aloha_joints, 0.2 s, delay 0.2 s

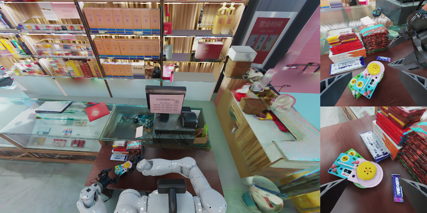R joints -33 -96 -7 -79 82 31 -35, 342 305 124, 36 61 -71, 86 -51 0, 84. L joints 123 -80 -154 -121 2 29 -84, 249 412 216, 75 -31 -59, -37 -93 1, 90. Camera -67 49 1290, 70 0 -72, 0 -100 0
[2.143, -1.401, -2.684, -2.116, 0.035, 0.513, -1.458, 1.00, -0.578, -1.668, -0.116, -1.376, 1.432, 0.544, -0.615, 0.94]

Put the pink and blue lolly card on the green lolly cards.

done
